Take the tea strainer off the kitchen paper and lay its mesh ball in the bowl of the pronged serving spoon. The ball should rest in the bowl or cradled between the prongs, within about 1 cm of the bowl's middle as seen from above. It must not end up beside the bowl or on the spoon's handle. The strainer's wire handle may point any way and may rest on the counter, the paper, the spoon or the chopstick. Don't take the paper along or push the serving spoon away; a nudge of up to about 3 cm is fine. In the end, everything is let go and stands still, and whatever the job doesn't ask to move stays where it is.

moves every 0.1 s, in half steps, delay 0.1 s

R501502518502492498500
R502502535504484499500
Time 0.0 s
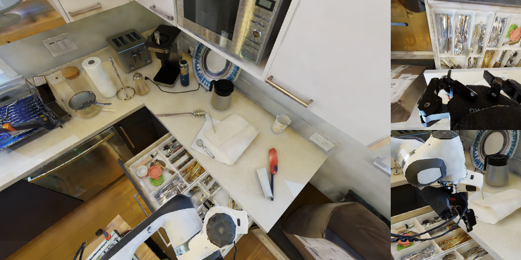C558 R526703273510597521433491574087e421617196

R505504562509472498500
R511506583513464496500
R516506601515456497493
R522506610517452497493
R523508616517450495488
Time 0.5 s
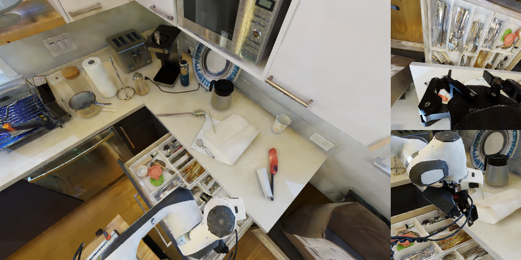C558 R524704285506596528420488559083e425616199

R527508619517448495494
R527510621518448493489
R527510621518448493495
R527510621516448493488
R527512621516446493493
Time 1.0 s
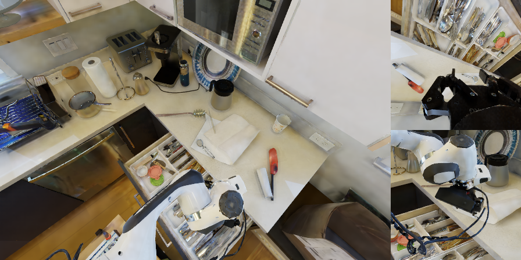C558 R525707306497592539406484529069e434617210

R524512622516446493488
R520514622517446495495
R518516621517446495488
R516518621517444495493
R512520622517444495488
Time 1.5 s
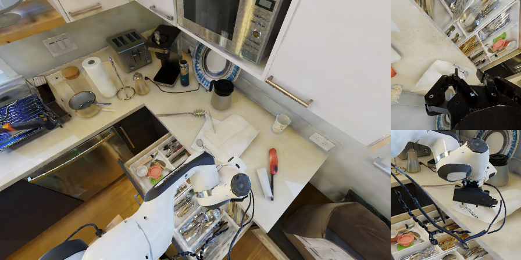C558 R526711326486588546401487496053e443621226

R510522624517444495494
R510526622517446495490
R510528620517446495494
R509532618519446497494
R505536615519444497500
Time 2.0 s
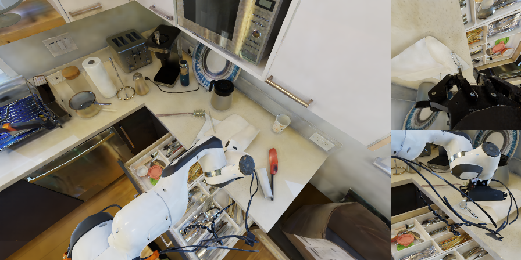C558 R524717347473584547408492462038e452630241

R503538604519448497500
R503540596519452497500
R500536579516464499500
R498532567514472501500
R499524551510482502500
